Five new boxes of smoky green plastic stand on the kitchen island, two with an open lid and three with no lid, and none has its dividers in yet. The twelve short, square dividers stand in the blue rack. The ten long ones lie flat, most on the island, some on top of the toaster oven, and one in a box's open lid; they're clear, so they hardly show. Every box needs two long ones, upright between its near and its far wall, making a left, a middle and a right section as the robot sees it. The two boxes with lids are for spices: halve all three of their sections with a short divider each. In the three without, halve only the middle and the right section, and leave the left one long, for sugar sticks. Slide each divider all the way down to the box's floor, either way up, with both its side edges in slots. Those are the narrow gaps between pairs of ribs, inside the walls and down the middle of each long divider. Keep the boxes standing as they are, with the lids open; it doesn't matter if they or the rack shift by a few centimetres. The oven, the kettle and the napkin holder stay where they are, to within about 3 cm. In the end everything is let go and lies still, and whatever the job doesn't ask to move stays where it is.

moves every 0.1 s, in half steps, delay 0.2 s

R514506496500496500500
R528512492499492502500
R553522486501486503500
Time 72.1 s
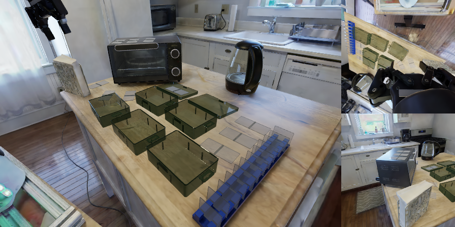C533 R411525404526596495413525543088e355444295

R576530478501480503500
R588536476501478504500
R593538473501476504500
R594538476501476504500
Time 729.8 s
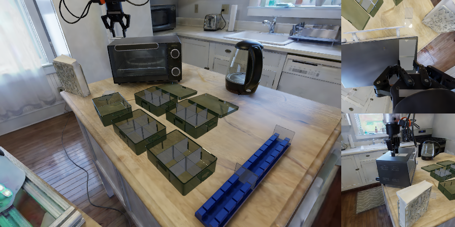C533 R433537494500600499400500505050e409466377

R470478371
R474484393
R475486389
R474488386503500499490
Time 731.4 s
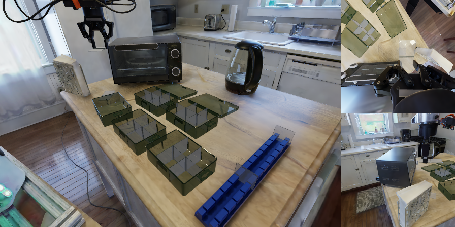C533 R423545447498600497400498499050e386439343

R499542424508506496490
R501546425508506496490
R500556416508506496490
R502540429506508496490
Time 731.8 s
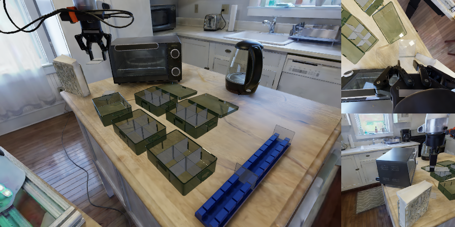C533 R421554440498600498400498498050e382438340

R502542427506508496490
R504544428506508496490
R503548425508508496490
R506540430506508496490
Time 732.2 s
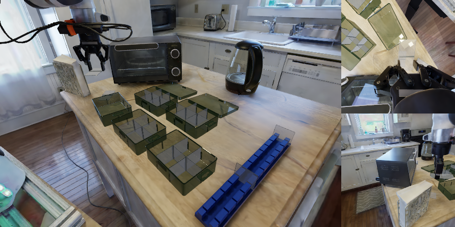C533 R420563433498600497400498498050e381438339

R506532435506506496490
R508524442506506496490
R510518449508508496490
R511514453506508496490
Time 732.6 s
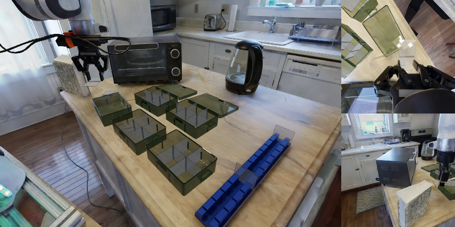C533 R418571426498600497400498497050e380437339

R512508456506508496490
R513506460506508496490
R513504460506508496490
R513504460506508496490
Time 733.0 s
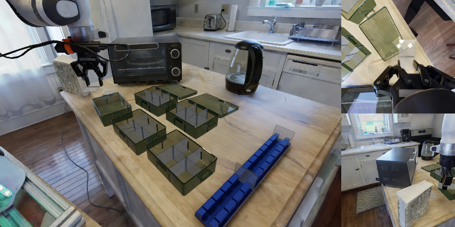C533 R418574423498600497400498497050e380437339

R512504462506508496490
R514500464506508496490
R514496469506508496490
R516492471506508496490
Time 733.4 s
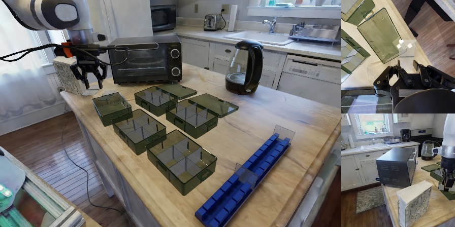C533 R417576421498600497400498497050e380437339

R517490474506508496490
R517490474506508496490
R517490474506508496490
R516490476506508496490
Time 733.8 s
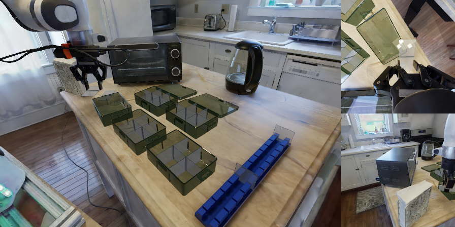C533 R417577421498600498400498497050e380437338

R512488483504506495490
R507490490
R503492497
hold
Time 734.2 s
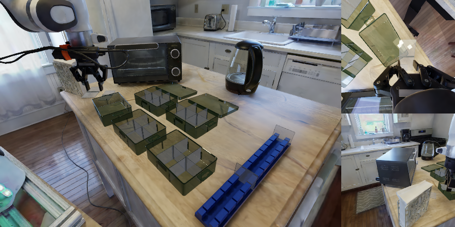C533 R419575417500600500400500501050e377437336

R496502505
R496504507
R496504507
R496504507
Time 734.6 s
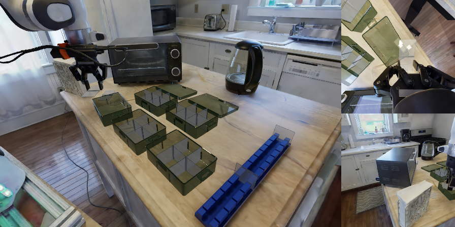C533 R420575417501600500400501501050e375437335

R496504507
R496504507
R496504507
R498504506
R500502506
R500500506
R501498504
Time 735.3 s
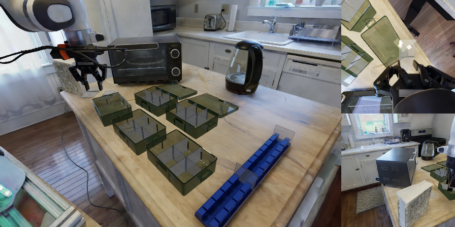C533 R419576417500600500400500501050e376437336

hold
hold
hold
R501510498
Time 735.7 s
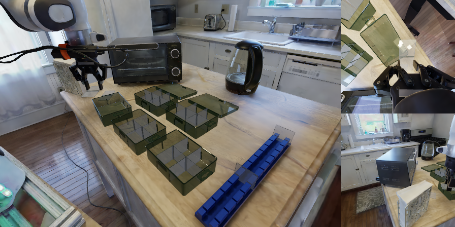C533 R419575418500600500400500501050e377437336

R501520498
R501528498
R503530497
R504530495
R506524494
R504522493
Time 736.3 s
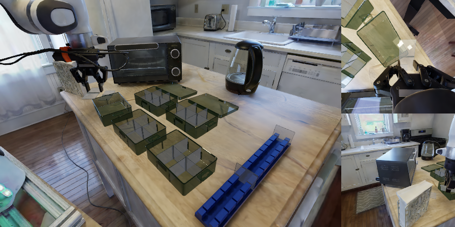C533 R418579419499600501400499501050e380437338

R504520493
R504518493
R505518491
R505514491
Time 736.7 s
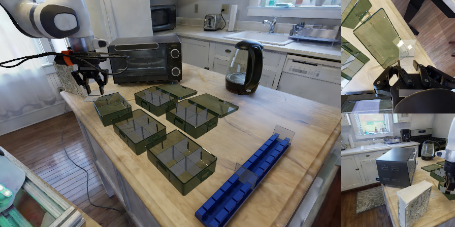C533 R418581419498600501400498501050e382438340

R505510491
R505506491
R505504491
R507504492
